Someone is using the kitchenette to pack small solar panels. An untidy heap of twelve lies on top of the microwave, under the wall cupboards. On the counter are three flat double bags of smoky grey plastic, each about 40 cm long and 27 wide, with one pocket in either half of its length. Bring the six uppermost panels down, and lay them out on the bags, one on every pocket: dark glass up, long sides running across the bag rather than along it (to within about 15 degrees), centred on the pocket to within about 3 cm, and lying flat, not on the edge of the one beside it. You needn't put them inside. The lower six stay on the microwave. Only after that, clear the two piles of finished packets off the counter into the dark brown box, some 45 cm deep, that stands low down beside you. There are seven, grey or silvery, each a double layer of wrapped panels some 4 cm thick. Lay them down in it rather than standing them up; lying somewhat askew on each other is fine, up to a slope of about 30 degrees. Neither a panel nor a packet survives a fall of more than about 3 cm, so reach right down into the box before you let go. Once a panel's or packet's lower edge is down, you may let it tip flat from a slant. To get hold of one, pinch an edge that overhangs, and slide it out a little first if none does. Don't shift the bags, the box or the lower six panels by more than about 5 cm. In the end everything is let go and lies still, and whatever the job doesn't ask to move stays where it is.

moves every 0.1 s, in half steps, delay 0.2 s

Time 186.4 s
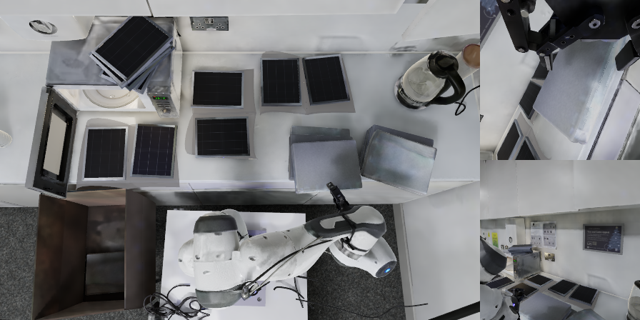C575 R590809302480560578464422551088e494717247

R501492490525534525500e488502496
R497496502513518513500
R495498508509510506500
R494500509507506503500
R494500509507506503500
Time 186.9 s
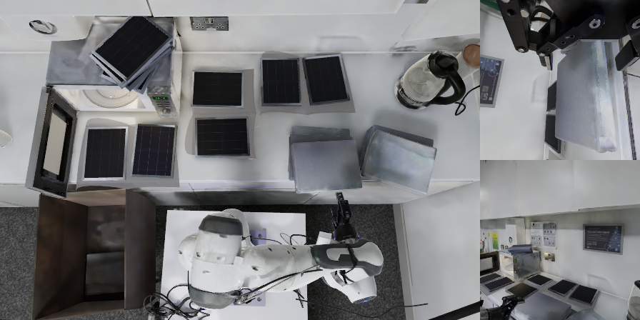C575 R592807296494541591496409541088e494717247

R493502507506506501500
R494502506504504502500
R495502503
hold
hold
